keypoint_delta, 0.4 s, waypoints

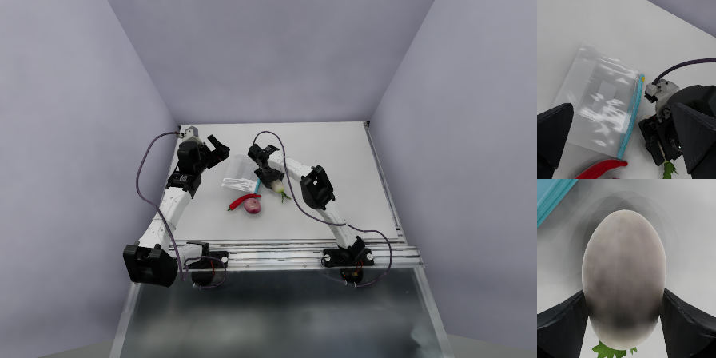R 11 920 508, 8 98 19, 81 -17 56, 59. L -221 687 522, 15 39 91, 85 -53 8, 89. Camera 951, -2 87 50, 100 2 0

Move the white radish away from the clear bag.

R503501502516496515483503490 L500500500
